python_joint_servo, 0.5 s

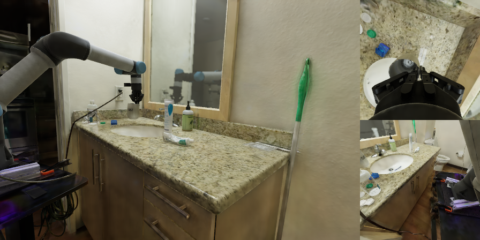R joints -193 -48 55 -101 -90 -95, 800 -47 129, 6 -1 -100, 99 -14 6, 6. Camera -273 -846 222, 91 39 -15, 40 -92 4
arm.servo_j([-3.368, -0.833, 0.955, -1.756, -1.570, -1.654])
arm.gripper.move(0.006)

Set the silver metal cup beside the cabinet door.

arm.servo_j([-3.555, -0.990, 1.193, -1.836, -1.556, -1.782])
arm.gripper.move(0.000)
